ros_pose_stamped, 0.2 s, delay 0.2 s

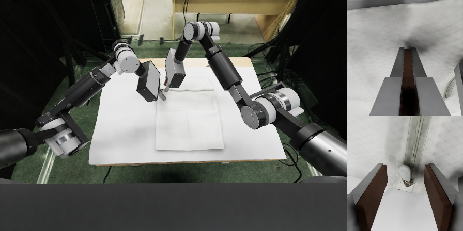R 645 27 36, -1 31 -95, -99 -14 -4, 29. L 586 39 27, -1 -42 -91, 100 -6 2, 0. Base. Head 0 60. Camera 136 0 650, 50 -1 -87, 0 -100 1
right_pose: {position: {x: 0.6447, y: 0.0268, z: 0.0365}, orientation: {x: -0.748, y: 0.646, z: 0.103, w: 0.115}}
right_gripper: {position: 0.0295}
left_pose: {position: {x: 0.5858, y: 0.0386, z: 0.0269}, orientation: {x: 0.711, y: 0.669, z: -0.153, w: 0.155}}
left_gripper: {position: 0.0000}
base: {forward: 0.0000, left: 0.0000, turn_left: 0.000}
head: {pan: 0.000, tilt: 1.048}

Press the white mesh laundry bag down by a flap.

right_pose: {position: {x: 0.6449, y: 0.0270, z: 0.0329}, orientation: {x: -0.748, y: 0.646, z: 0.104, w: 0.115}}
right_gripper: {position: 0.0288}
left_pose: {position: {x: 0.5851, y: 0.0388, z: 0.0246}, orientation: {x: 0.711, y: 0.668, z: -0.152, w: 0.155}}
base: {forward: -0.0002, left: -0.0002, turn_left: 0.000}
head: {pan: 0.000, tilt: 1.047}
